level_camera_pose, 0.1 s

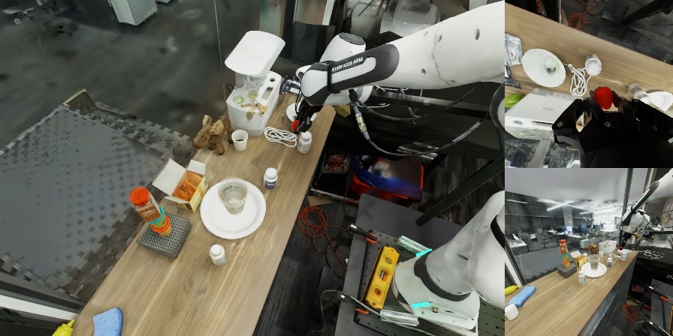R 159 694 660, -25 97 4, -12 1 -99, 40. Camera 835, 0 82 57, 100 0 0
R540674415475597504488501401040

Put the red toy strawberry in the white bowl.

R542676428483598511465505406000
